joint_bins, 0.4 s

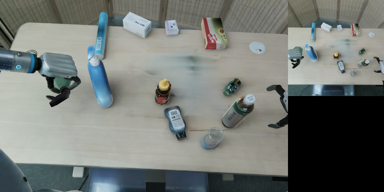R joints 8 -67 3 -99 -81 76 -17, 339 -358 195, 26 62 -74, 93 6 37, 102, tips -50 64 131, -57 155 130, -60 81 85, -71 68 75, -75 71 47. L joints -61 -61 30 -54 122 74 -44, 360 312 191, -33 5 -94, 50 -84 -22, 28, tips -11 93 117, 4 120 138, 8 93 80, 28 73 79, 50 83 86. Camera 13 23 848, 46 3 -89, 7 -100 0

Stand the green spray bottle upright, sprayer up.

128 128 128 128 128 128 128 255 128 128 128 128 128 128 128 128 128 128 128 128 128 128 128 131 114 131 177 121 150 44 0 128 128 128 128 128 128 128 128 128 128 128 128 128 128 128
